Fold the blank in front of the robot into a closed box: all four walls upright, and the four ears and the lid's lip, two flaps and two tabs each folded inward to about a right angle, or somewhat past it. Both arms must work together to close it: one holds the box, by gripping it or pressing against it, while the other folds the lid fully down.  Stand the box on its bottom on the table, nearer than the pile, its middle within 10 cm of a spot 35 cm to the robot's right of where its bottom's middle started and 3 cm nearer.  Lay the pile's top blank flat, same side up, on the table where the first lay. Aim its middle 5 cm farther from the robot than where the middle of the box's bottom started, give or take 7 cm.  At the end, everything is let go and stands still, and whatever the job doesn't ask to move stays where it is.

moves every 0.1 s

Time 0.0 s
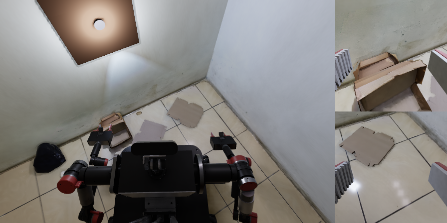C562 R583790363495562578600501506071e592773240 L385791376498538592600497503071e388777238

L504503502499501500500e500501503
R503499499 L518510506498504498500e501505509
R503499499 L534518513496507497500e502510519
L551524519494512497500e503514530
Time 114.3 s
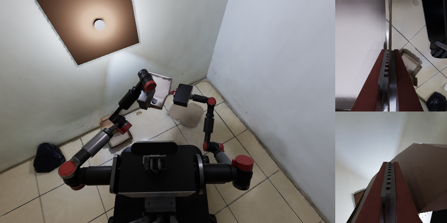C562 R491736414405508531469500405000e560767331 L468740386500600499469499405001e429710350

R499499497
R499499497
R499499498
R499500498
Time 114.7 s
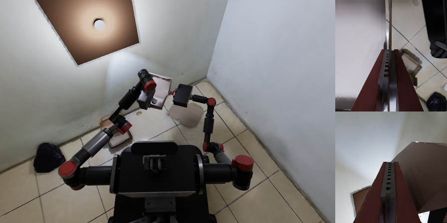C562 R491736413405508531469500405000e560768330 L468740386500600499469499405001e429710350

R499500498
R499500497
R499500497
R499501497
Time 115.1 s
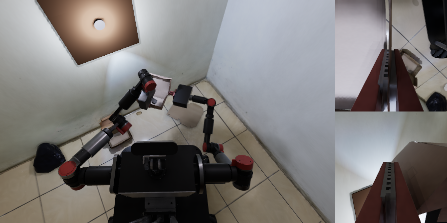C562 R491736412405508531469500405000e560768330 L468740386500600499469499405001e429710350

R499500497
R499500497
R499500498
R498500498
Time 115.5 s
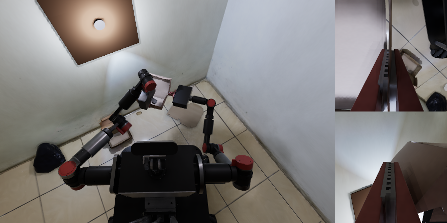C562 R490736411405508531469500405000e560769329 L468740386500600499469499405001e429710350

R498500497
hold
hold
hold
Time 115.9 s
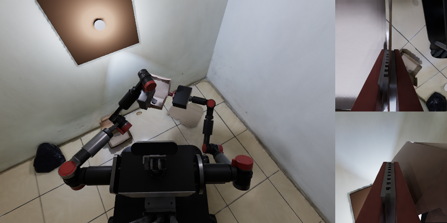C562 R490736410405508531469500405000e559769328 L468740386500600499469499405001e429710350

hold
R502506498 L500506500500502500500
R504511497500498500500 L501511500500505500500
R504513496 L501512500500506500500
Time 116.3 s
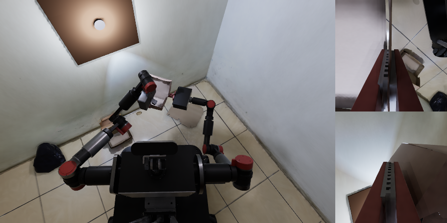C562 R490739409405508529471500404000e560770327 L468742386500600500465500406001e429712351

R504513496500498500500 L500513501500505500500
R504513496500497500500 L500513501500505500500
R505512496 L500512500500506500500
R504510497500499500500 L500510500500504500500
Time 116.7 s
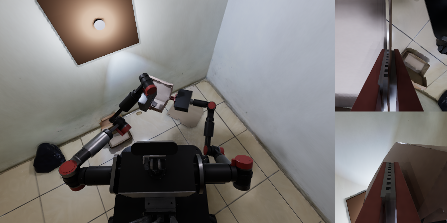C562 R492744407404508526474500403000e562771326 L468747387500600500457500409001e427716351

R503510496500498500500 L500510500500504500500
R503512495500497500500 L500512500500506500500
R503513496 L500513500500506500500
R503512496500498500500 L500513501500506500500
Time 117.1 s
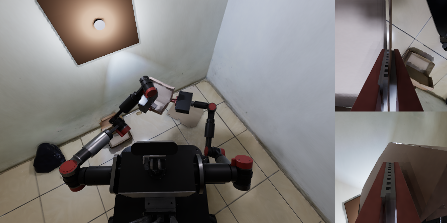C562 R493749405403508523477500403000e563773324 L468752387500600500450500413001e426719351

R502513495500497500500 L500513501499506500500
R502513495 L501513500499505500500
R502508497 L501509500500503500500
R502508497500498500500 L500509500500504500500
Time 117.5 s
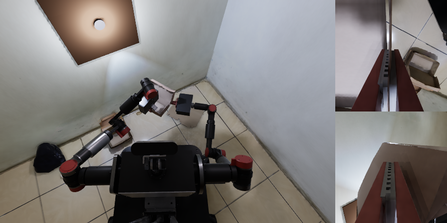C562 R494754404402508520480500402000e564774323 L468757387500600499444499417001e425722351

R502512496 L500512500500506500500
R502513495500498500500 L500513500500506500500
R501513495500497500500 L500513500500506500500
R501513496500497500500 L500513500500506500500
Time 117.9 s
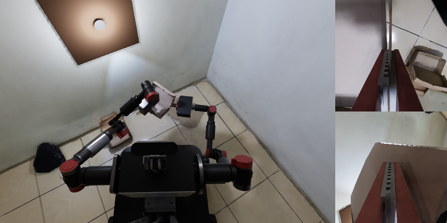C562 R495759402402508516484500401000e565774322 L468762387499600500437499423001e424726350

R502513496 L500514500500506500500
R501507497500499500500 L500508500500503500500
R501508497500498500500 L500508500500503500500
R501512496500498500500 L500512500500505500500
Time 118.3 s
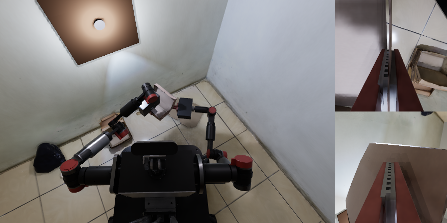C562 R495764400401508514486500401000e566775322 L468767387499600500432500427001e422728350

R501513496500498500500 L501514500500506500500
R500513496500497500500 L501514500500506500500
R500513496 L500513499500506500500
R501512496500498500500 L500513499500506500500
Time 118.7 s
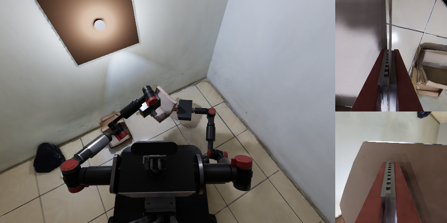C562 R496769398401508510490500401000e567775321 L469772387499600500425500434001e421732350

R501512496500497500500 L500514500500506500500
R500513496 L500514500500506500500
R500514496500498500500 L500513500500506500500
R500513497501497500500 L500513499500506500500
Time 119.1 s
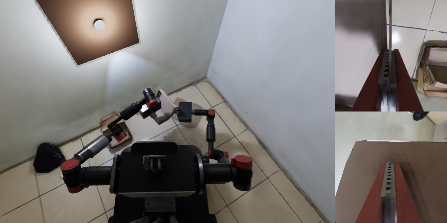C562 R496776397401508507493500400000e569776322 L469778387499600500419500441001e419735349

R500513497 L500514499500506500500
R499512497500498500500 L500513500499506500500
R499512497500497498500 L500513500500506500500
R500513497499497497500 L501514499500506500500
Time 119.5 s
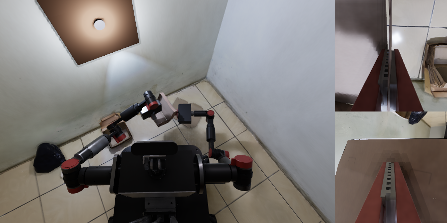C562 R496781395401510503497500400000e570775323 L469784387500600500414500449001e418737348

R500513497500498497500 L500514499500506500500
R500514497500498496500 L500514499500506500500
R499514497500497496500 L500514499500506500500
R499512498500498497500 L501512499500506500500
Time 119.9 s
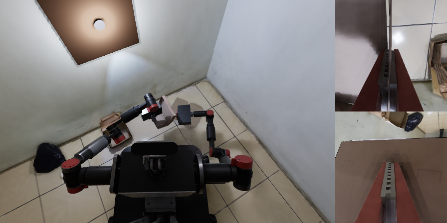C562 R495787394401515499501500400000e571775324 L469790387500600500410500457001e417740348

R500511498500498496500 L500513499500506500500e503509494
R500513498500497495500 L500514499500506500500e503510493
R500514499500498495500 L500514498500506500500
R500513498500498495500 L500514498500506500500
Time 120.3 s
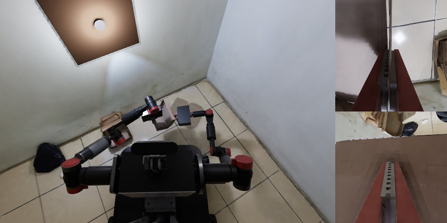C562 R495793393403522496504500400000e572774326 L469796386500600500406500465001e417744346

R499513498500497496500 L501514499500506500500
R499512499500498496500 L500512499500506500500
R500512499500498495500 L500512498500506500500
R500512499501498495500 L500514498500506500500e505509493
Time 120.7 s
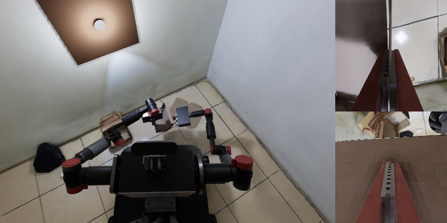C562 R495798392405529492508500400000e572772328 L469801386500600501403500474001e416746345

R500513499501498496500 L500514499500506501500e506510492
R500513499500497496500 L500514498499506501500
R500513499500497495500 L501513498500506500500
R500512499501498495500 L501513498500505500500
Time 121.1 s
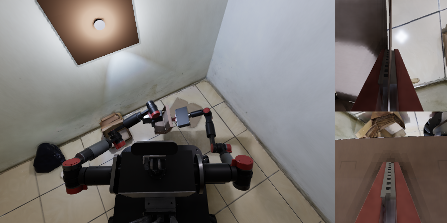C562 R495804391407535488512500401000e572771330 L469807386499600500402499483001e417749342

R501512499501499496500 L500513498500504500500
R501513499500499496500 L500513498500503500500e503510491
R501514499500499495500 L500514498e505511490
R501513499501499495500 L501514497500502500500
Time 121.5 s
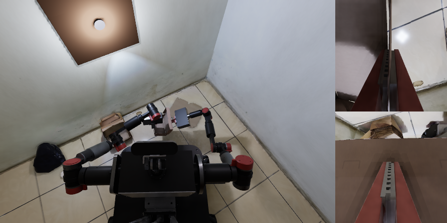C562 R495810390410542487514500401000e572771331 L469813385498600501401499487001e418753340

R500513499501499495500 L501514497
R500513498500499496500 L500513498500502500500
R501512498500500496500 L500512498
R501513498501500495500 L501513498
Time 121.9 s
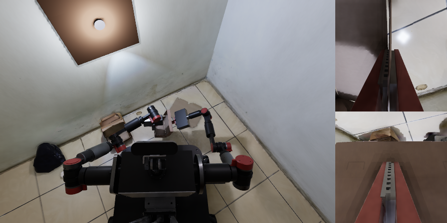C562 R496815390413548487515500401000e572771331 L470818384499600500401499489001e418755338

R500514498501500495500 L500514497e505509490
R500513498500500496500 L500514497e505510489
R501513498500500496500 L500514497
R501513498501500495500 L501513497
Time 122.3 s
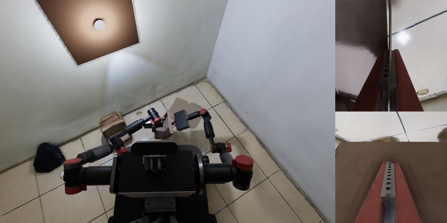C562 R496821389417554488515500401000e572771330 L470825383499600500401499489001e419758335

R500512498501500495500 L501513497
R500513497500500496500 L500513497
R500513497500500496500 L500513497
R500513497501500495500 L500514497
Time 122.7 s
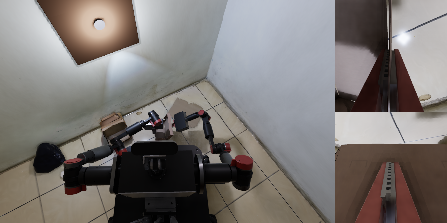C562 R496827388421560488515500401000e571772329 L470830382499600500401499489001e419760333

R501513497501500495500 L500514497e505506491
R501513498500500496500 L500513497e505506491
R500512498500500496500 L501513497
R500512497501500495500e493502495 L501513497
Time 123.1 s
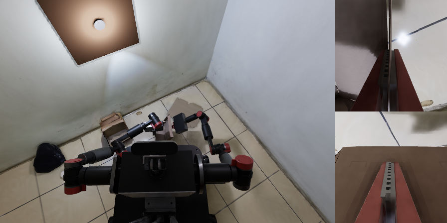C562 R497833387425566489515500401000e571773328 L470836380498600500401498489001e420762331

R500513497501500495500e493502495 L501513497
R500514496500500495500 L501513496
R500513497500500496500 L501513496
R500513497501500496500 L500513497
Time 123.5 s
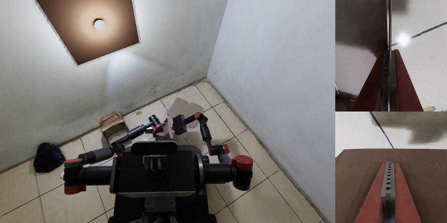C562 R497838386430571490515500401000e569773326 L470842379498600500401498489001e420763329

R501512497501500495500 L501513497
R501512496500500495500 L501513496
R500513497500500496500 L501513496e504504493
R500513497501500496500 L500514497e505503493
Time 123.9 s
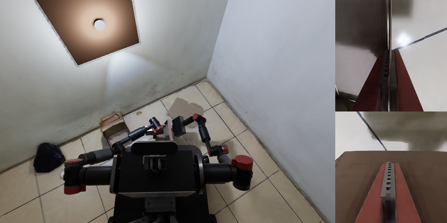C562 R497844384435575490515500401000e568774325 L470848378498600501401498489001e422764328

R500513497501500495500 L501514497
R500513496500500495500 L501513496
R500512497500500497500 L500513496
R500513497500500498500 L500513496
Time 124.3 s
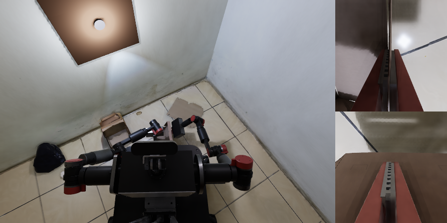C562 R497849383440579491514500401000e566774325 L470854376498600500401498489001e423764326

R500513497500500498500 L501513496
R500512497501500497500 L501513496
R500512497 L500513496
R500512496500500498500 L501512497
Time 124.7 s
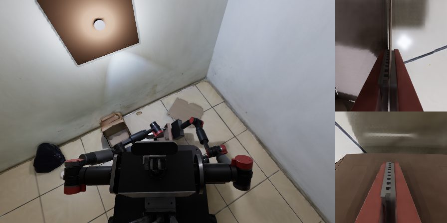C562 R498855381443581492514500401000e566774324 L471859375498600500401498489001e424765326

R501507498 L501507498
R500506499 L501506498
R500508498 L500509497
R500508498 L501509498
